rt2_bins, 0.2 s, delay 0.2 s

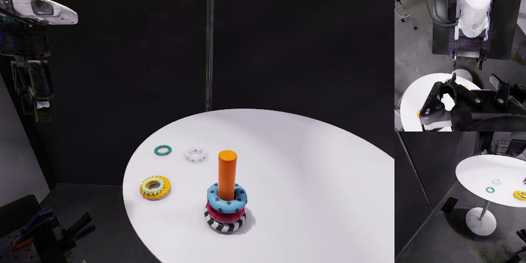R 247 13 293, -19 -15 -97, -6 99 -14, 88. Camera 189 -489 481, 60 63 -48, 72 -70 -2

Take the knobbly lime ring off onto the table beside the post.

0 145 128 113 127 143 153 0
